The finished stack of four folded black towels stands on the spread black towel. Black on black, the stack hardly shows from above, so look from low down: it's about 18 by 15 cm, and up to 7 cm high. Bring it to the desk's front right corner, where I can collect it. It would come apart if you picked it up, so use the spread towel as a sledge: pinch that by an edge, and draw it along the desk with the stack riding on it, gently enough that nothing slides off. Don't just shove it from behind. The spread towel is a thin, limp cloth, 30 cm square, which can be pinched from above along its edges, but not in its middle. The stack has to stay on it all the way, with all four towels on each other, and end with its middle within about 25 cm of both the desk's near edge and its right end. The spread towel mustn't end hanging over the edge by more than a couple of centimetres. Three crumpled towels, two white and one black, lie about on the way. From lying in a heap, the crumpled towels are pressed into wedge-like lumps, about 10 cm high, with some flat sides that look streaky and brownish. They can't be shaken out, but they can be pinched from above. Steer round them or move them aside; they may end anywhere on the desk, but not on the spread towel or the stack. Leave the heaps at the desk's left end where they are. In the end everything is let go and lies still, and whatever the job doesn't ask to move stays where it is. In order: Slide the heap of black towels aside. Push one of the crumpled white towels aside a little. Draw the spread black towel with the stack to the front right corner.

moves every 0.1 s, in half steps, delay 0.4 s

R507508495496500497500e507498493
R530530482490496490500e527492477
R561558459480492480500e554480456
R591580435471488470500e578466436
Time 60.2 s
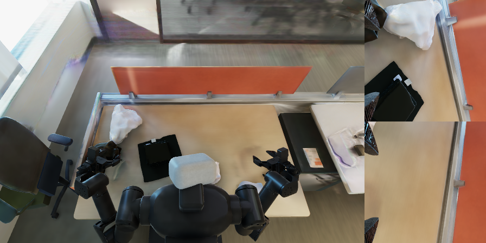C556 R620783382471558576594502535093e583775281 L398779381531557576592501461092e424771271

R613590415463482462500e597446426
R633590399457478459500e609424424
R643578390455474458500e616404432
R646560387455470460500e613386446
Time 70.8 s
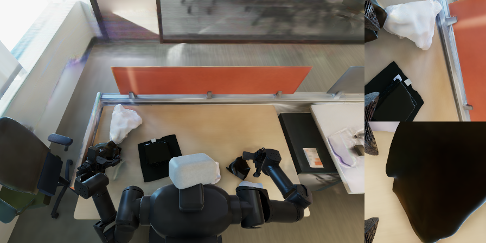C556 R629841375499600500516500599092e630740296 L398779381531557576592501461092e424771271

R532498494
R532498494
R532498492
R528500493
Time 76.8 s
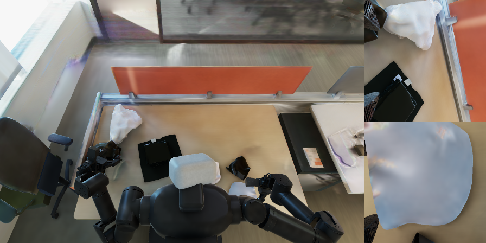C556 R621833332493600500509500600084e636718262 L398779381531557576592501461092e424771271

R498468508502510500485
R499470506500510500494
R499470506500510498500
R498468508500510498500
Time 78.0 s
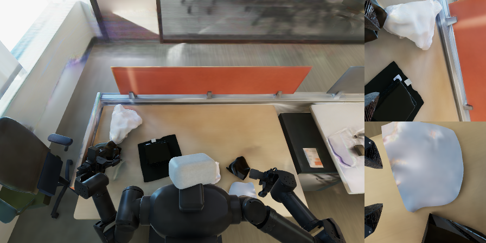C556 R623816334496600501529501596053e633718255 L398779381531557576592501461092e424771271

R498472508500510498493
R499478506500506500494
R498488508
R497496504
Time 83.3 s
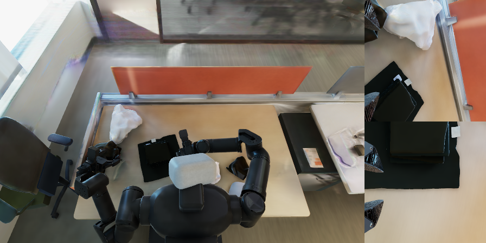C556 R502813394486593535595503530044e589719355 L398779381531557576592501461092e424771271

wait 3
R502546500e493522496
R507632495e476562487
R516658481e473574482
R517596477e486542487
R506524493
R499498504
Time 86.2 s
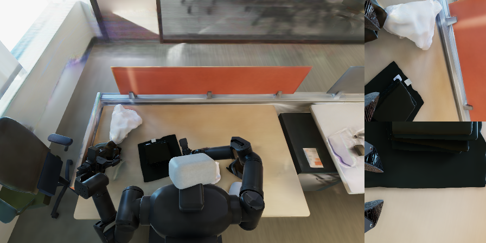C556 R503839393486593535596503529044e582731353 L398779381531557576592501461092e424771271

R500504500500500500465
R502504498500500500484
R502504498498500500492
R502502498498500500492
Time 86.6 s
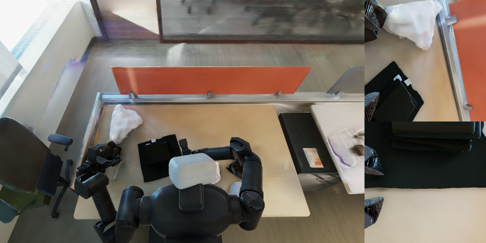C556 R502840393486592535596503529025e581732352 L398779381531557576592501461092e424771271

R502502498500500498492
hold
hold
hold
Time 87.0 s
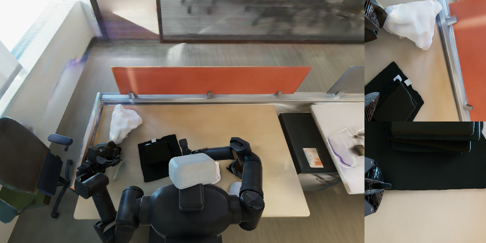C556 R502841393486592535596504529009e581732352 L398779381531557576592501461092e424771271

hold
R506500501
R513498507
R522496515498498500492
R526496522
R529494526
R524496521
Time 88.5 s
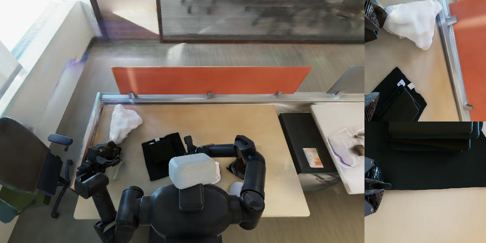C556 R511840399485593534595504532009e586729353 L398779381531557576592501461092e424771271

R528496524
R528496524
R532496525
R532496525
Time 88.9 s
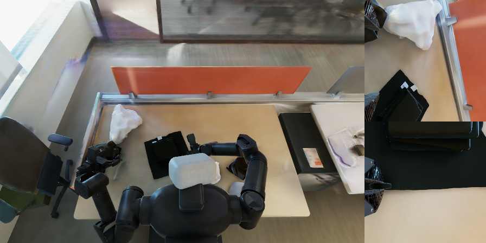C556 R516840402485593534595503532009e588727353 L398779381531557576592501461092e424771271

R532496525
R530496524
R532496525502500500492
R528496522
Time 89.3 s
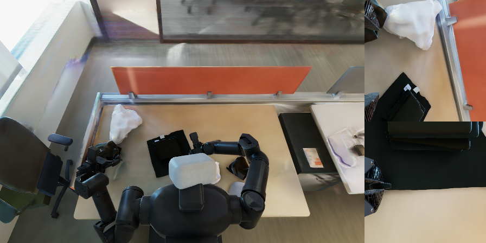C556 R521840405485593534595504532009e590726352 L398779381531557576592501461092e424771271

R530496522
R529496520
R532496523
R534496523
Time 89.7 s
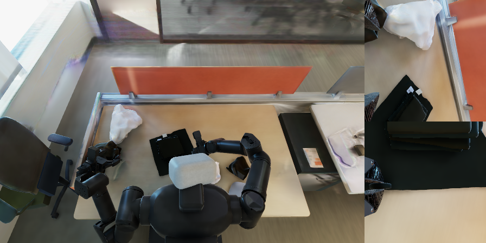C556 R526840408484593534594504533009e592725352 L398779381531557576592501461092e424771271

R532496521
R532496521
R532496521
R531496521
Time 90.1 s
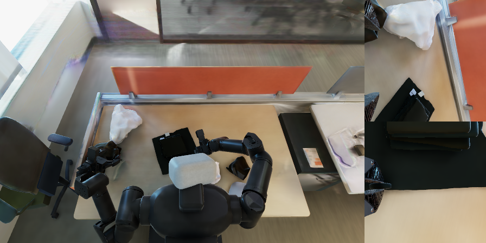C556 R531840411484593534594504533009e594724352 L398779381531557576592501461092e424771271

R531496521502504498492
R531494519
R533496519
R535496519
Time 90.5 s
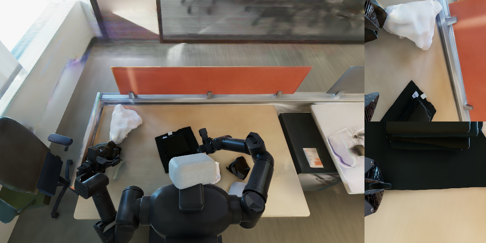C556 R536840413484593534594504533009e596723351 L398779381531557576592501461092e424771271

R533496519502504500492
R535496519
R535496519
R531494517
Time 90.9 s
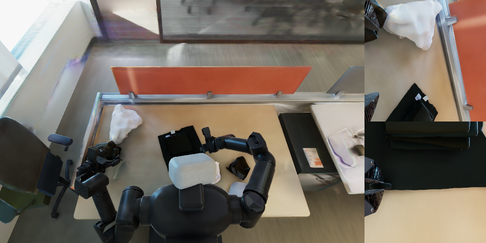C556 R541840415485593534595504532009e598722351 L398779381531557576592501461092e424771271

R531494517500504498492
R531496517
R533496517
R535496517502504498492
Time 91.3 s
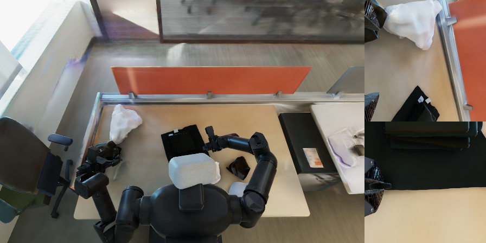C556 R547840417485593534595504530009e599722350 L398779381531557576592501461092e424771271

R535496517
R534496515502504500492
R536496515
R534496515502504498492
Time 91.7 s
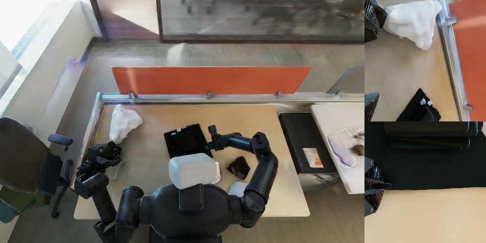C556 R552840419486593534596504529009e601721349 L398779381531557576592501461092e424771271

R532494515
R532494515500504498492
R536496515500506500492
R534496515502506500492
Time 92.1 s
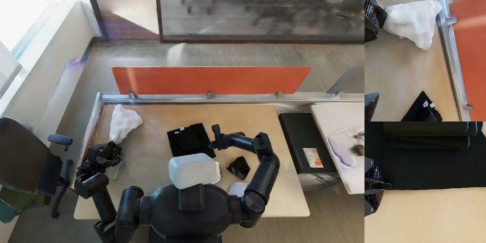C556 R558840421486593535596504527009e602721349 L398779381531557576592501461092e424771271

R536496513
R534496513502504500492
R534496513
R532496513502504498492
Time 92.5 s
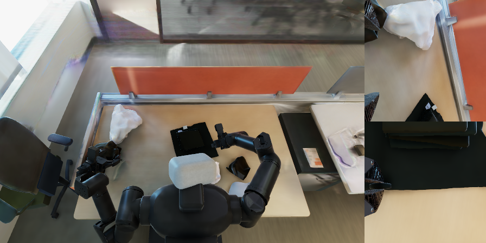C556 R564840423488593535597504525009e603720348 L398779381531557576592501461092e424771271

R530496512502506498492
R534494513500506498492
R536496513500506500492
R534496513
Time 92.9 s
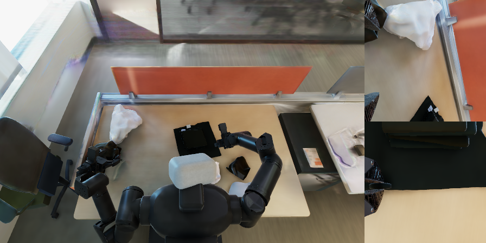C556 R569840424488593535597504523009e605720347 L398779381531557576592501461092e424771271

R534496511502506500492
R535496509502506498492
R534496511502506498492
R530496512
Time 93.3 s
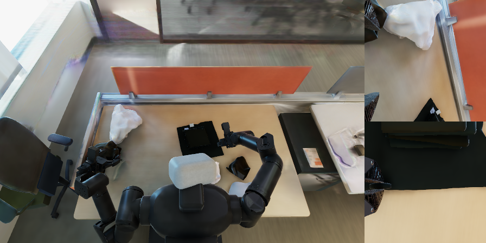C556 R575840425489593535598504520009e606720347 L398779381531557576592501461092e424771271

R531496510502506500492
R533496509500506500492
R535496509500506500492
R535496509502506500492
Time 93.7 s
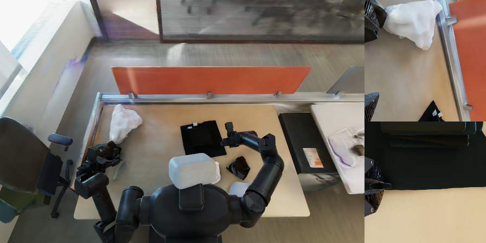C556 R581840426491593536599503517009e607720346 L398779381531557576592501461092e424771271

R533496509502506500492
R535496507502506498492
R533496509502506498492
R531496508502506500492
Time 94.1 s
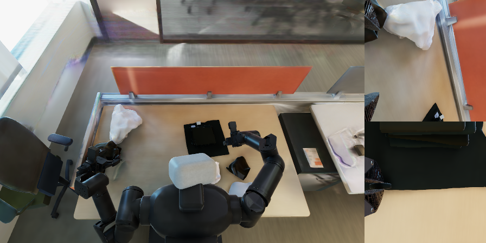C556 R586840427492593536599504514009e608720345 L398779381531557576592501461092e424771271

R531496508500508500492
R533496507500508500492
R533496507502508500492
R534498505502508500492
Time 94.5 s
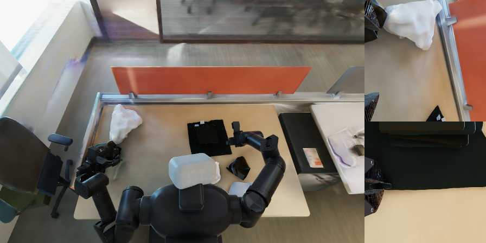C556 R592840427493593537599503510009e609720345 L398779381531557576592501461092e424771271

R535496507502508500492
R533494509502506500492
R533496507500506498492
R532496504500508498492
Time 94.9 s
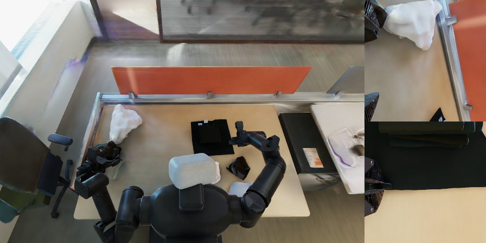C556 R599840428495593537600503505009e609720344 L398779381531557576592501461092e424771271

R530496504502508500492
R532496502502508500492
R536496503502510500492
R534496505502510500492
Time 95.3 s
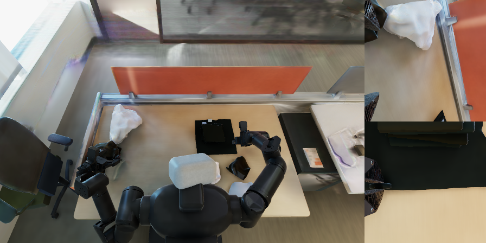C556 R604840428497593537600503501009e610721343 L398779381531557576592501461092e424771271

R534496503502508500492
R534496503500508500492
R534496503500510498492
R522496504502506498492
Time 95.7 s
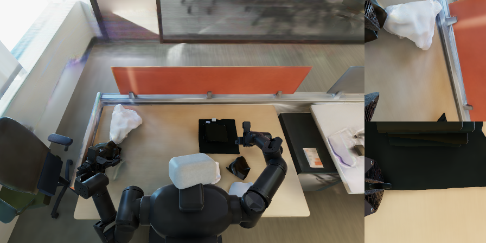C556 R610840428498593537600503496009e611721343 L398779381531557576592501461092e424771271

R518496502502506500492
R527496499502508500492
R533496501502510500492
R537494499502512500492
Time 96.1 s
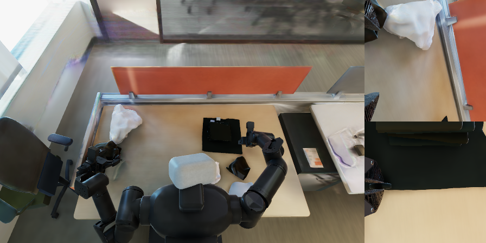C556 R616840427501593537600503490009e611722342 L398779381531557576592501461092e424771271

R535494499500512500492
R533496499500510498492
R531496498502510498492
R529496496502512500492
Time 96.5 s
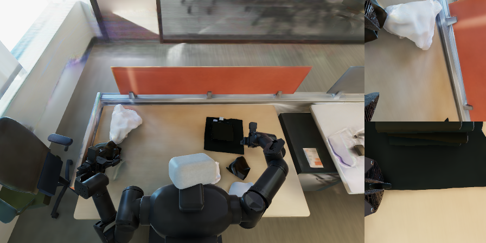C556 R620840426502593537599504485009e612722341 L398779381531557576592501461092e424771271

R534496495502512500492
R531496496502512500492
R534496495502512500492
R523494499502508498492
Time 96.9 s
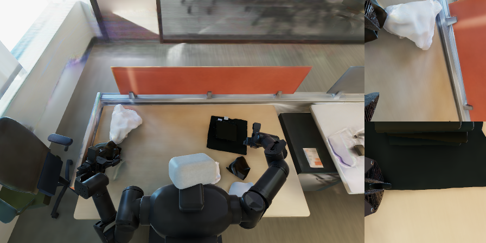C556 R626840425505593537598503478009e613722340 L398779381531557576592501461092e424771271

R523494497500508498492
R522496494502512500492
R528496491502514500492
R531496488500514500492
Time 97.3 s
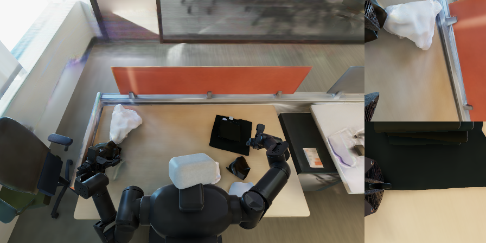C556 R632840423508593536596503471009e615723338 L398779381531557576592501461092e424771271

R520496494500510500492
R522496492502510500492
R527496489502514500492
R529496486502514500492
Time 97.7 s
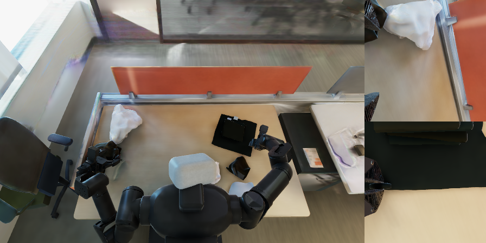C556 R636840421511593536593503464009e617723337 L398779381531557576592501461092e424771271

R523496486502514500492
R514496493500510500492
R514496491500510500492
R517496489502512500492
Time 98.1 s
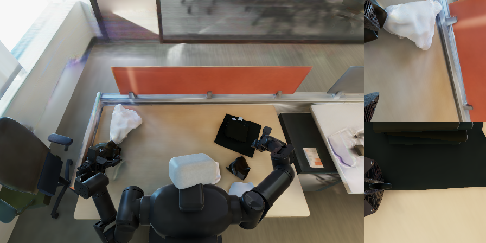C556 R641840418514593534590503456009e619722335 L398779381531557576592501461092e424771271

R524498482502514498492
R520498482502514498492
R516496483502514500492
R516496481500514502492
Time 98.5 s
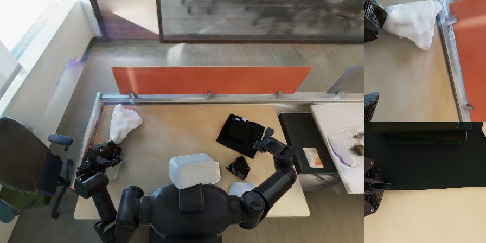C556 R644840415516593533586503449009e621722332 L398779381531557576592501461092e424771271

R519496479500516500492
R516496483502514500492
R512498482502514500492
R512496480502514500492
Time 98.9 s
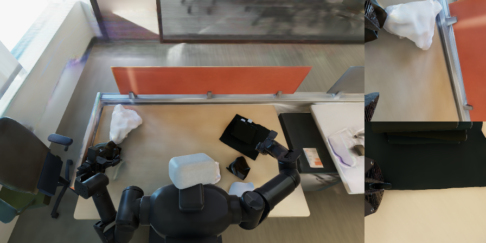C556 R648840411520593532581503441009e624721329 L398779381531557576592501461092e424771271

R510496480502512500492
R512496482500512500492
R508498489500510500492
R506496491502508500492
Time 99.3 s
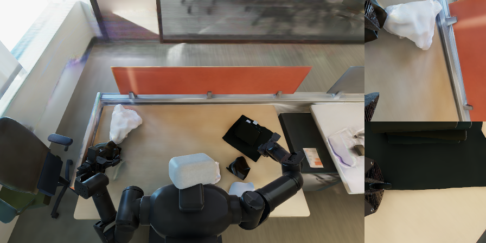C556 R651840406523593530574503433009e627721325 L398779381531557576592501461092e424771271

R506496489502508500492
R507496487500508500492
R504496489500508500492
R504496491502508500492
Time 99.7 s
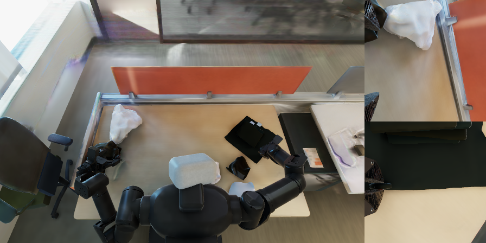C556 R653840402525593528569503428009e629720323 L398779381531557576592501461092e424771271

R506498491502506500492
R506498493500506498492
R505496495500506498492
R503496496
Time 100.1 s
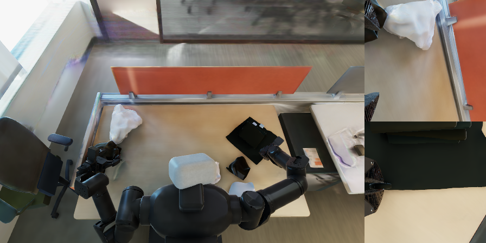C556 R653840399526593526565503424009e630719321 L398779381531557576592501461092e424771271

R505496495502506500492
R503496495502506500492
R503496495502506500492
R503496495
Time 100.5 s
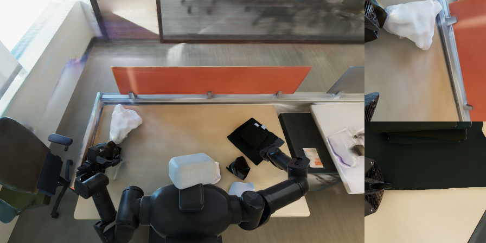C556 R654840397528593525562502422009e631719319 L398779381531557576592501461092e424771271

R504496493500504500492
R505496495500506500492
R505496497
R503496495502504500492
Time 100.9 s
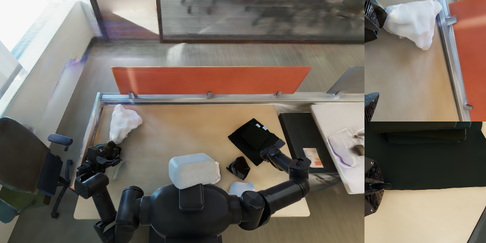C556 R654840395528593525560503420009e632719318 L398779381531557576592501461092e424771271

R505496497
R502498500
R501496504
R501496504
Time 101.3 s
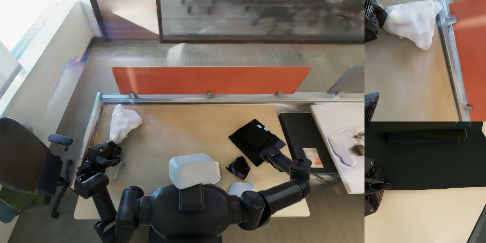C556 R655840394529593524557503418009e632719317 L398779381531557576592501461092e424771271

R501496504
R501496504
R501496504
R502498502
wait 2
R502498498500502500492
R505498495500504500492
R509500487500508498492
R508500481500512498492
R504504470498514500492
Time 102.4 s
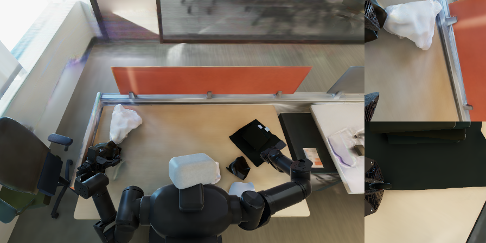C556 R655840394529593524557504418009e633718316 L398779381531557576592501461092e424771271

R501504467498514502492
R499504465498514502492
R501502467500512500492
R496504469500510500492
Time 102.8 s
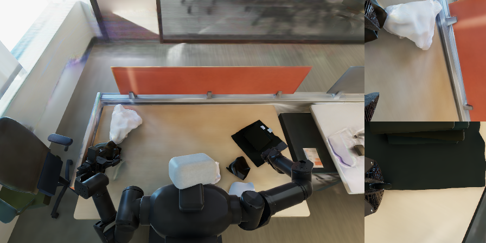C556 R656839391531592522551504414009e633718315 L398779381531557576592501461092e424771271

R495504466498510502492
R493504466498510502492
R495502466498512500492
R492504468498510500492
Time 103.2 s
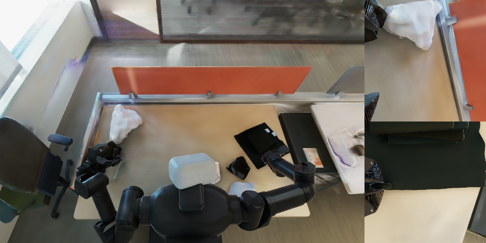C556 R657839386533592520542504410009e635717312 L398779381531557576592501461092e424771271

R492504468500508502492
R495504466498508502492
R497504465498508500492
R493504466498508500492
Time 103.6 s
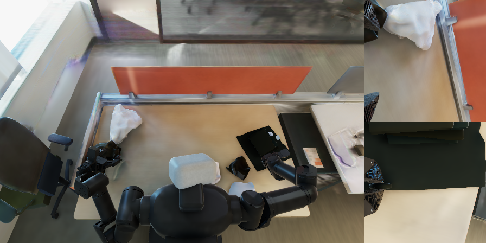C556 R656839380535592516535504406009e636716309 L398779381531557576592501461092e424771271

R493504462498510502492
R493504462498510502492
R497504475
R497504475498502500492
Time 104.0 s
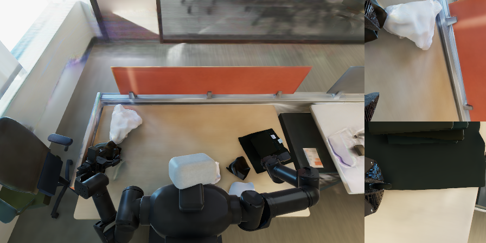C556 R655839375535592515529504404009e637716306 L398779381531557576592501461092e424771271

R498502471500504500492
R497504463498506500492
R495506462498508500492
R495504462498506502492
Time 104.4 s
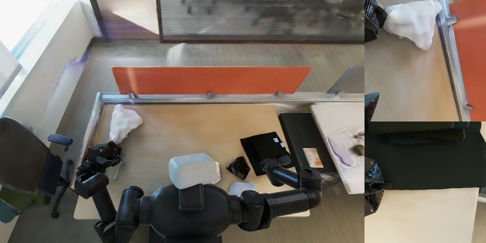C556 R655839369536593512524504403009e638715304 L398779381531557576592501461092e424771271

R495504462498506502492
R499504463498506500492
R495504473498504500492
R496504471498504502492
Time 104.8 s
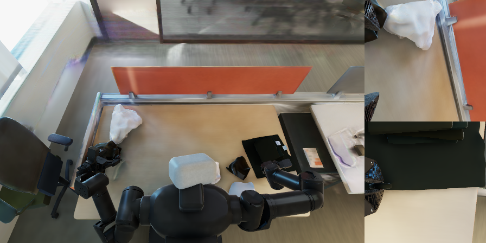C556 R654839364537592511520504402009e638714301 L398779381531557576592501461092e424771271

R497504467500504502492
R499504463500506500492
R498504461498506500492
R495504464
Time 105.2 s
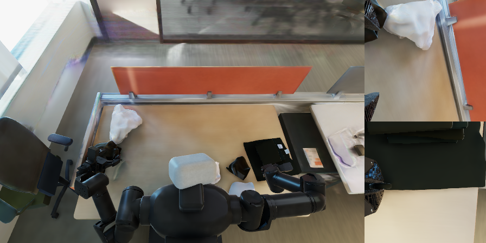C556 R654839359537592509516504401009e639713299 L398779381531557576592501461092e424771271

R497504463498504502492
R497504463498506502492
R498502471
R498502471
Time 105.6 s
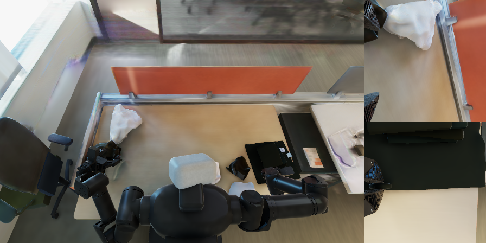C556 R654839353537592509512504401009e640712296 L398779381531557576592501461092e424771271

R497502467498504500492
R497504463
R495504464498504502492
R497504463
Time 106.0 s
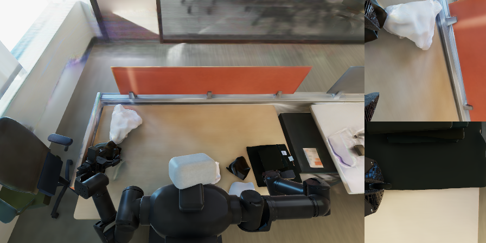C556 R654839347537593507509504401009e640711294 L398779381531557576592501461092e424771271

R497504463500504500492
R495504462
R494502468
R496502469498502502492
